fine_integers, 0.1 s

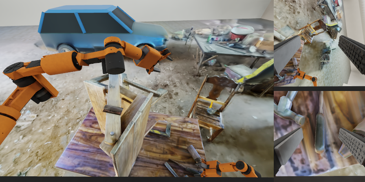R 319 -431 58, 18 37 -91, 89 -45 0, 71. L 590 -140 763, 54 -66 -52, 0 -62 79, 72. Base. Camera 53 1 1061, 75 0 -66, 0 -100 0
31902,-43054,5817,-24436,-15114,-5219,7109,59014,-14046,76329,21642,3052,6381,7235,0,0,0

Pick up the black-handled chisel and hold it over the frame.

31942,-43061,5859,-24424,-15105,-5243,7260,59015,-14046,76330,21644,3037,6386,7235,-5,0,6
